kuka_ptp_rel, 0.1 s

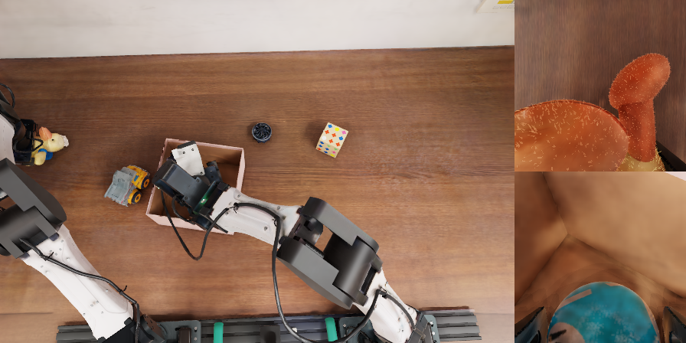R joints 56 131 89 -11 25 27, 364 169 34, 65 23 -72, 35 -94 1, 70. L joints 33 144 123 -48 -16 -56, 441 598 35, 13 41 -90, 99 2 15, 56. Camera 67 27 788, 37 -1 -93, -4 -100 0

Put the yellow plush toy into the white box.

R: PTP_REL {A1 -0.03, A2 -0.02, A3 -0.03, A4 -0.12, A5 0.11, A6 -0.04}
L: PTP_REL {A1 0.01, A2 -0.04, A3 -0.03, A4 0.07, A5 0.00, A6 0.01}
L: GRIP(50.8)
